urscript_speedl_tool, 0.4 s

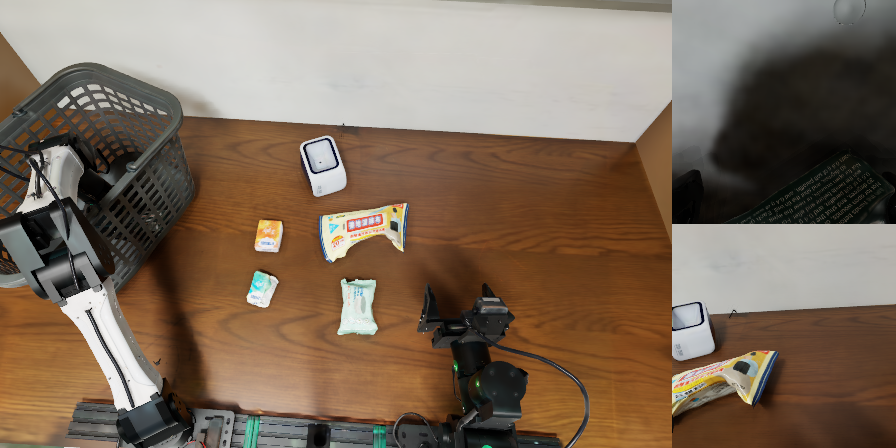R 215 662 227, -4 8 100, 100 8 4, 98. L -431 798 427, 28 96 -4, 3 3 100, 77. Camera 847, 1 88 48, 100 -1 0

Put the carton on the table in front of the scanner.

speedl(in_tool([0.000, 0.000, 0.000, 0.00, 0.00, 0.00]), a=5) # right
rq_move(0) # right
speedl(in_tool([0.001, 0.000, 0.001, 0.00, 0.00, 0.00]), a=5) # left
rq_move(116) # left
